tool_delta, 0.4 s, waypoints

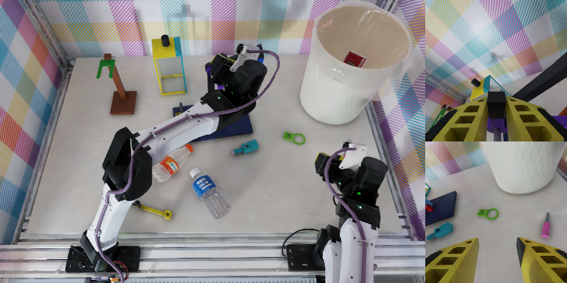R 326 818 420, -9 47 88, 97 26 -4, 43. L 20 653 639, -26 16 95, 81 57 13, 18. Camera 948, -1 87 50, 100 1 0

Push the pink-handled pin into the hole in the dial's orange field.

R481555507466487504501 L500499502500500499482
